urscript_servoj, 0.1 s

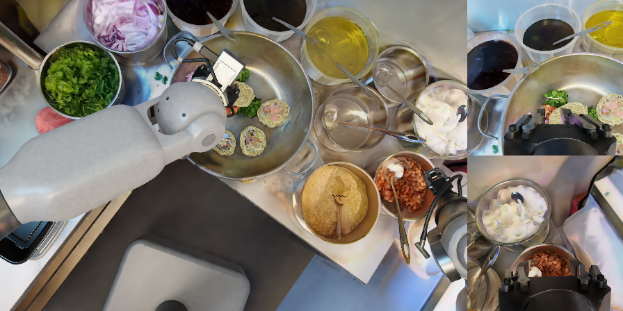R joints -134 -33 109 84 161 -22 77, 626 -403 167, 41 -22 -88, -62 -78 -9, 60. L joints 122 68 -85 -77 -149 38 -37, 692 90 148, 51 -5 -86, -25 -96 -10, 22. Camera 448 54 949, 11 -5 -99, 33 -94 8
servoj([-2.3340, -0.5694, 1.8963, 1.4701, 2.8108, -0.3909, 1.3443]) # right
rq_move(81) # right
servoj([2.1289, 1.1808, -1.4774, -1.3495, -2.6036, 0.6686, -0.6484]) # left
rq_move(190) # left

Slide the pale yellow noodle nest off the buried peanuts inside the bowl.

rq_move(80) # right
servoj([1.9311, 1.3426, -1.0693, -1.2976, -2.4871, 0.7270, -0.0607]) # left
rq_move(197) # left
